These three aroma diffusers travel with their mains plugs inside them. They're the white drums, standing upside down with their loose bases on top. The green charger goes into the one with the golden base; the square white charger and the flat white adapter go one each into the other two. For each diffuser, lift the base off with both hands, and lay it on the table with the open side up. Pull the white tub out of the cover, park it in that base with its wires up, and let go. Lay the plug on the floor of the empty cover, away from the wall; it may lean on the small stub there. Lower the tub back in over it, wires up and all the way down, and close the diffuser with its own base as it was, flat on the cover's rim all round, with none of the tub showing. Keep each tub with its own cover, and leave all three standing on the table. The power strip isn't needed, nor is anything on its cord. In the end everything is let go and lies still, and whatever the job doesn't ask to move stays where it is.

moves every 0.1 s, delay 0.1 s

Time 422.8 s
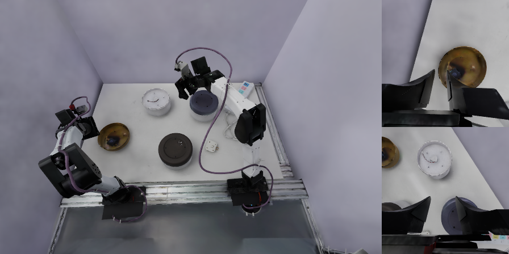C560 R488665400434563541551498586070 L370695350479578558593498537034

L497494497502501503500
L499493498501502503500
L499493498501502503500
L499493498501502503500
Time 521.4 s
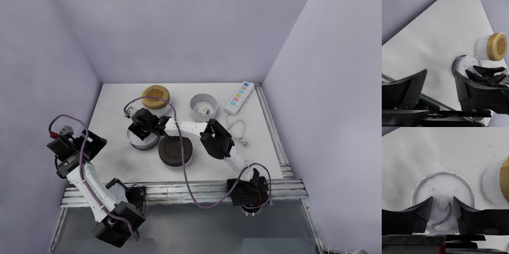C560 R430696355429561535543499590057 L391677325474565571568460562078

R499496500
R499496500
R500497500
R500497500
R500497500
R500497500
R500497500
R500497500
R500497500
R500498500
R500497500
R500498500
R500498500
R500498500
R500498500
R500498500
R500498500
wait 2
R500499500
R500500500
R500500500500500500460
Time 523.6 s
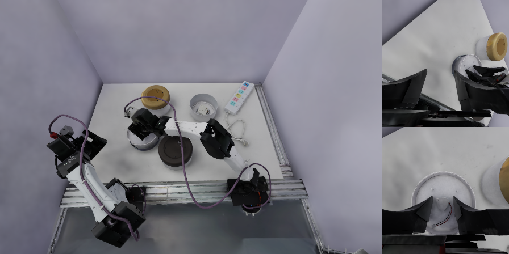C560 R430696356429561535544499590057 L391677325474565571568460562078

R500500500500500500460
R500500500500500500460
R500500500500500500465
R500500500500500500465
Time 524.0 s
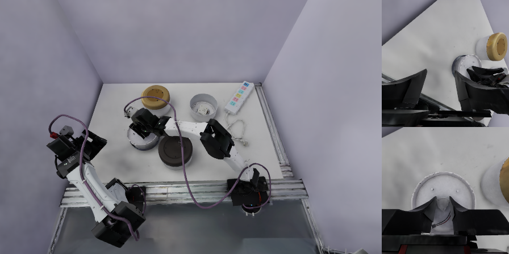C560 R430696355428561535543500590036 L391677325474565571568460562078

R500499500500500500465
R500498500
R499497500
R499494500
R498490501
R498482501
R497475501
R496462502
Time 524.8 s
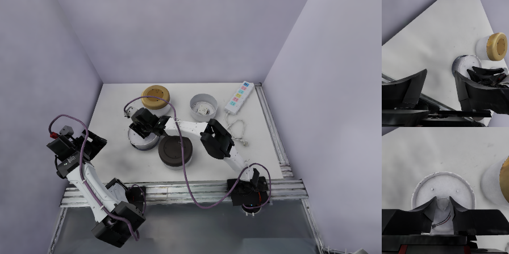C560 R430695355430562534543500590036 L391677325474565571568460562078

R494450503
R495443503
R497442502
R504444503502500503490
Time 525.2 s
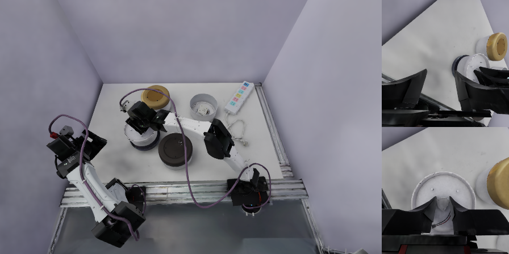C560 R429682356429561535543500590036 L391677325474565571568460562078

R510447504501501504490
R524447511502503506490
R534434516503504509490
R549423529505508512490
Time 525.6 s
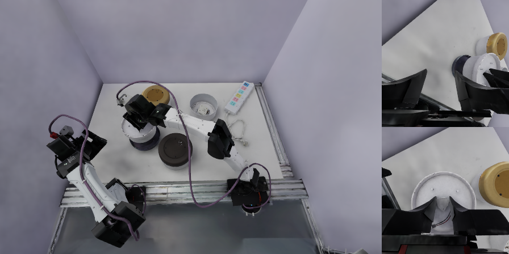C560 R431674356429561534543500590036 L391677325474565571568460562078

R560416540506511514490
R567430546505514512490
R568449548504515509490
R568472546502515505490
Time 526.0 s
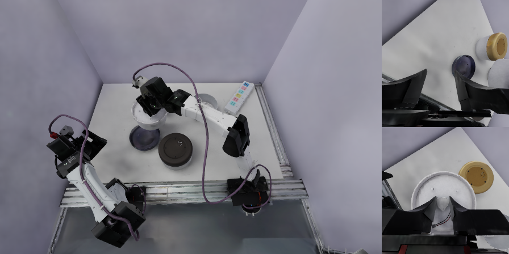C560 R449655368429555544554501584036 L391677325474565571568460562078

R567486543501515502490
R568493541501516501490
R569492541502516501490
R571491539502517501490
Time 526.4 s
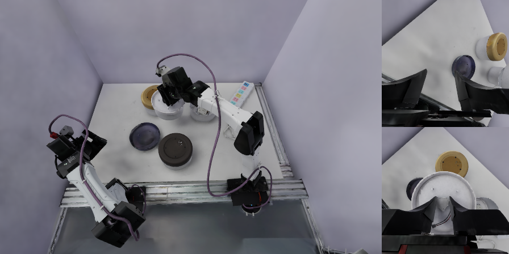C560 R471657382440559554568502574036 L391677325474565571568460562078

R571491540503518501490
R572495539503518500490
R572500538503518500490
R568502536504517500490
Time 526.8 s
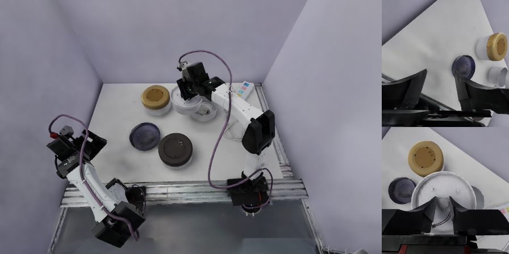C560 R493661394452563561580502560036 L391677325474565571568460562078

R565501535505517500490
R550496530506514500490
R537491525508510501490
R520491518509506501490
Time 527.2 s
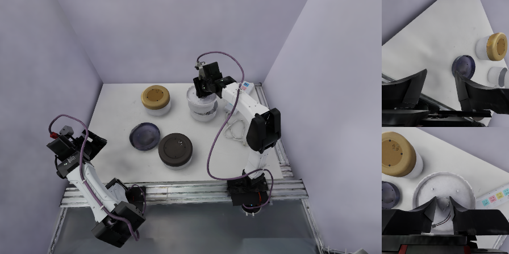C560 R513668403465567566589501545036 L391677325474565571568460562078

R510495513508503502490
R504498509508502502490
R502497509508501502490
R500492509509501502490
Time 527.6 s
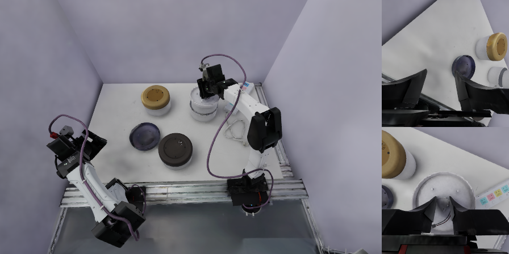C560 R517673404468567567591501542036 L391677325474565571568460562078

R500487510509501502490
R500481511510501502490
R501480511509501502490
R502480509508501502490
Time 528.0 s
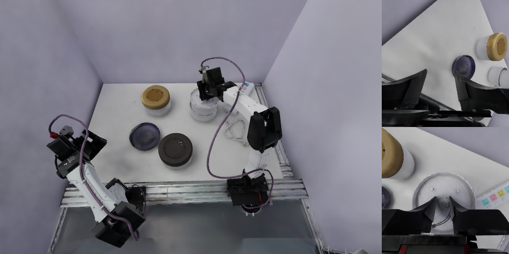C560 R517676404468567567591501542036 L391677325474565571568460562078

R502481508508501502490
R501481508508501502490
R501481507508501502490
R501481507507501501490
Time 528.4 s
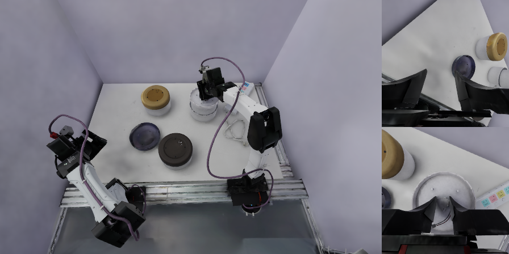C560 R517675405468565568591501542036 L391677325474565571568460562078

R501484505506501501490
R501491504503501500490
R501498502
R501502501
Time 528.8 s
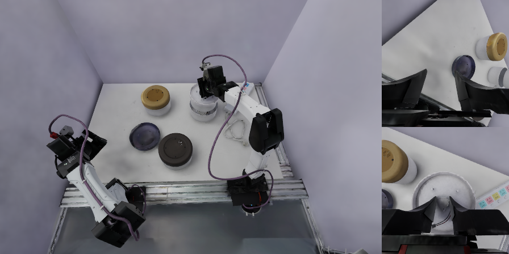C560 R517670406467561572591500542036 L391677325474565571568460562078

R500503500
R500503500
R500503500
R500502500
R500502500
R499502500
R500502500
R500502500
R500502501
R500503500
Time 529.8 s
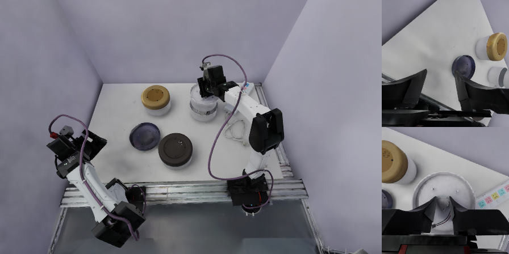C560 R517670406467561573591499541036 L391677325474565571568460562078

R499504500
R500505500
R500505500
R500504500
R499504500
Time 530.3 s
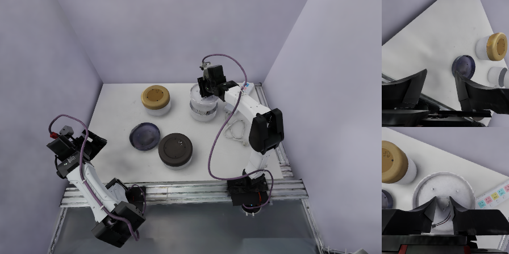C560 R517670407467561572591499541036 L391677325474565571568460562078

R499503500
hold
hold
hold
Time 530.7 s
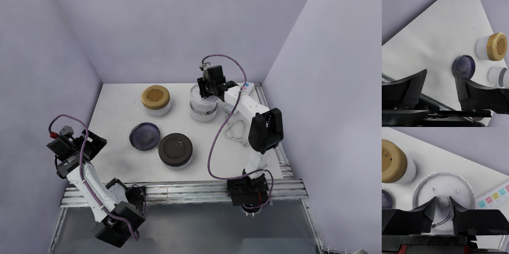C560 R517671407468561572591499541036 L391677325474565571568460562078

hold
R500501500
R500502500
R500507499
R500511499
R500516499
R500520499
R500522500
R499521501
R499523502
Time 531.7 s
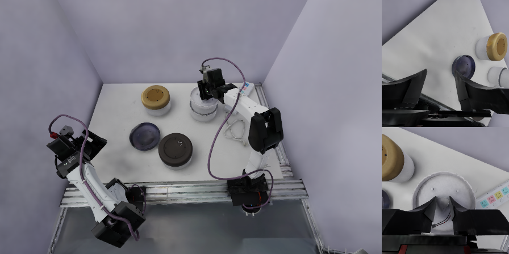C560 R517676406468563571591499541036 L391677325474565571568460562078

R499526502
R499529502
R499530502
R499529503
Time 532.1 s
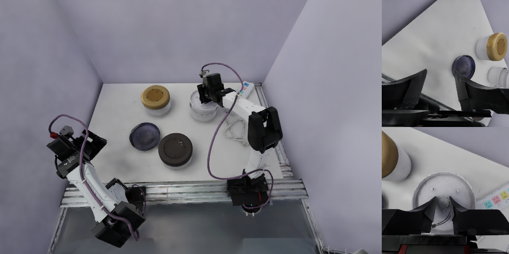C560 R518683405468563571591499541036 L391677325474565571568460562078

R499527503503500501490
R499523503503500501490
R499519502503500501490
R499513502
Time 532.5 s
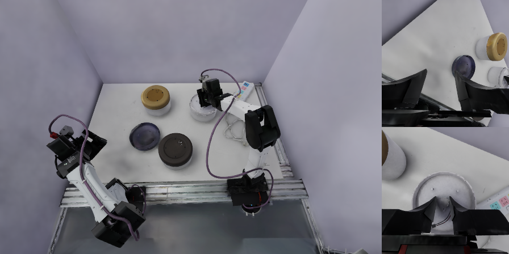C560 R518690406468563571591499541036 L391677325474565571568460562078

R500512501
R500511500
R501508500
R501506499501500501521
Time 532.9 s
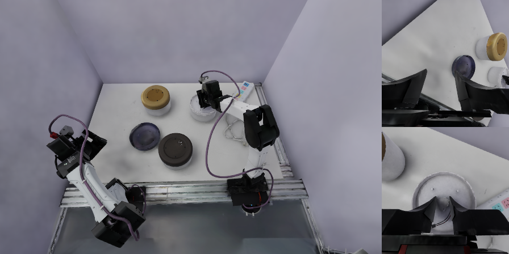C560 R517692406468562572591499541036 L391677325474565571568460562078

R501505499501500501521
R501506499501500501520
R501508496
R502511494
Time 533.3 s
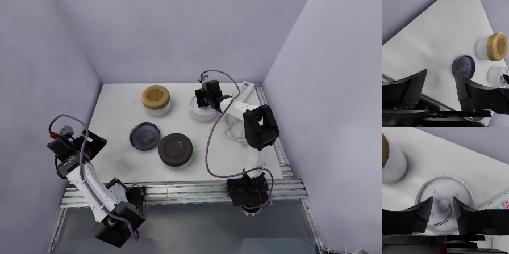C560 R517691408467559574591499541056 L391677325474565571568460562078

R502509494497499499500
R501505496
R500499497
R500496497
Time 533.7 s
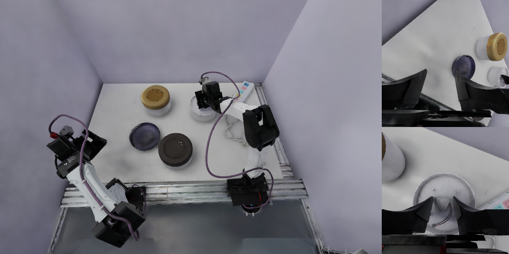C560 R517693407467560573591499541056 L391677325474565571568460562078

R500493498
R500490498
R500490498
R500489499
R500488500
R499487501
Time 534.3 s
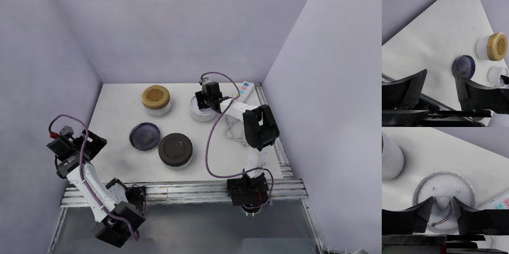C560 R518694406468562572591499541056 L391677325474565571568460562078

R499487501
R499488501
R500491501
R499494500
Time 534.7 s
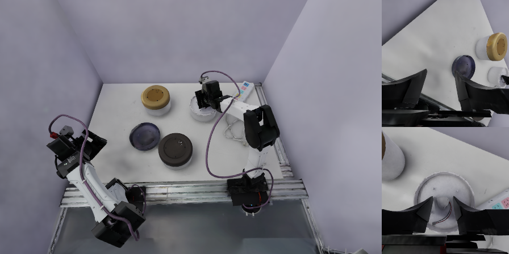C560 R517692406468561572591499542056 L391677325474565571568460562078

R499498500
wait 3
R500496500
R500491500
R500482500 L502501503499502501500
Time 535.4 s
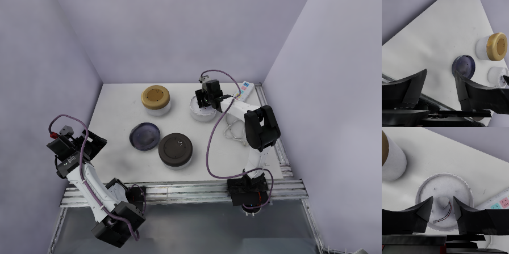C560 R517691406467561572591499542056 L391677325474565571568460562078

R500474501 L503503505499505502500
R500478500 L510508516496514504492
R501487499 L515513525493523507492
R501499497 L523520540491535513481
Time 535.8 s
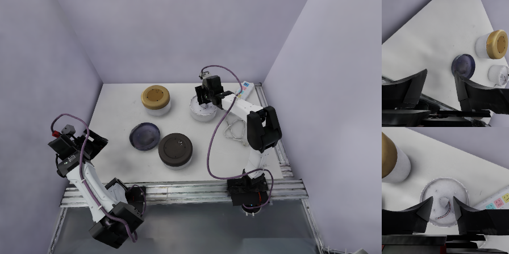C560 R517683407467559573591499542056 L393678327478566571572461558074

R501506497 L526522549491542518487
R501506498 L528521558494546524477
R500504499 L528519565497547527486
R500504500 L524515563502542527481
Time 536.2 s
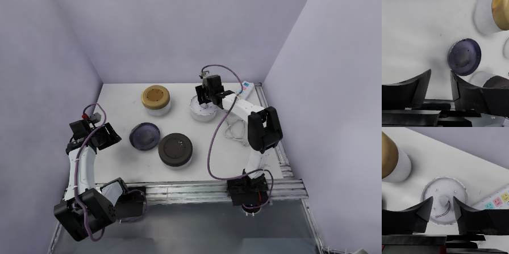C560 R517683406467560573591499542056 L405689340503576565593474526050

R500503500 L520510560505536526490
R500503501 L510503545507525520491
R500503501 L504498534507516516500
R500503501 L498494521507509511500
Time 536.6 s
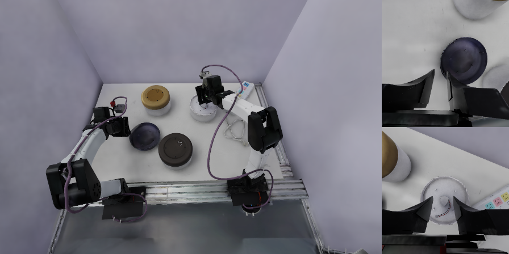C560 R517683406467560573591499542056 L414696355512579560599492490034

R500503501 L496493513506505508500
R500502501 L496493510504503505500
R500502501 L497494507503502504500
R500502501 L498495506503502503500
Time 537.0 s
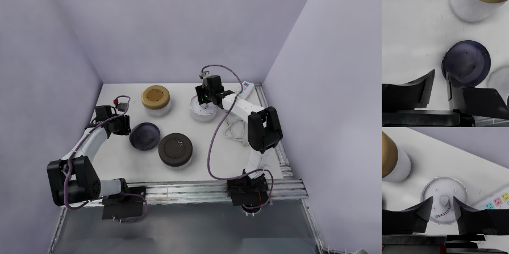C560 R517683406467560573591499542056 L413695357511578562599497486034

R500502501 L498495506502501503500
R500502501 L499495506502501503500
R500502500 L499496505
R500503500 L500499502
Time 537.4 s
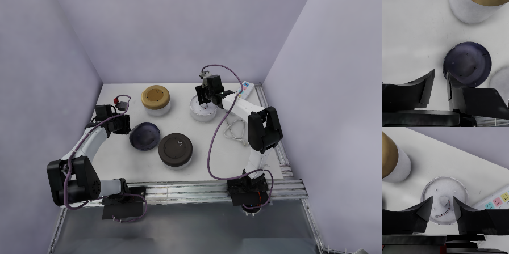C560 R517683406467560573591499542056 L413694359510577563599500485034

R500503500
R500503500
R500502500
hold
